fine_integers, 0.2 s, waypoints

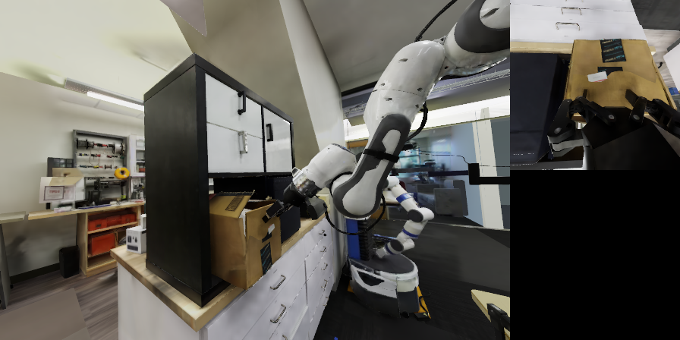R 690 -4 217, 75 0 -66, 0 100 1, 88. Camera 380 524 370, 57 -82 5, -82 -57 -5
69022,-377,21730,83,22870,76,8820

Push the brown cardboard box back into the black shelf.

69086,-704,22006,178,22819,26,8820
